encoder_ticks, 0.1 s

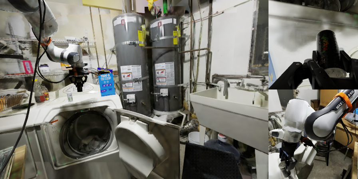R joints 18 24 30 -107 6 149 -35, 483 534 164, 8 42 -90, -97 26 4, 42. Camera 204 -483 254, 66 73 -17, 73 -68 -8
2250,2321,2386,830,2119,3739,1645,42

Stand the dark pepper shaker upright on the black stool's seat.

2159,2155,2392,610,2222,3825,1624,2
